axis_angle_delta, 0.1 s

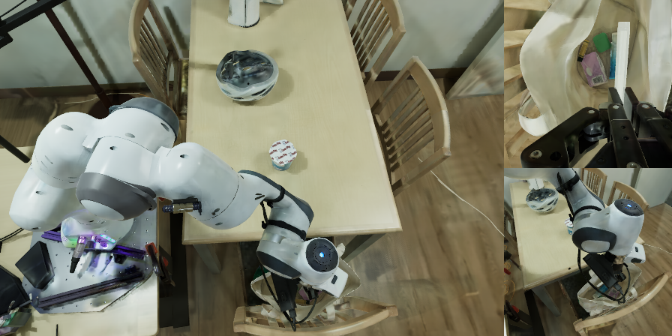R 573 -257 81, 2 0 -100, -13 99 0, 9. Camera 404 -384 1111, 6 45 -89, 99 -14 0

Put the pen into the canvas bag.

position: 0.6 -0.8 0.2; rotation: -0.22 0.81 0.55 1.7; gripper: 0.0
